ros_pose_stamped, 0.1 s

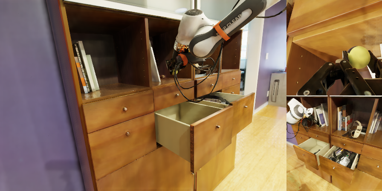R 699 90 411, 65 -17 -74, 24 97 -1, 37. Camera -10 614 474, 90 -39 -22, -41 -91 -8
pose: {position: {x: 0.6991, y: 0.0896, z: 0.4110}, orientation: {x: 0.112, y: 0.926, z: -0.049, w: 0.356}}
gripper: {position: 0.0366}

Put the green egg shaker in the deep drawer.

pose: {position: {x: 0.6914, y: 0.0890, z: 0.4125}, orientation: {x: 0.113, y: 0.927, z: -0.046, w: 0.355}}
gripper: {position: 0.0004}
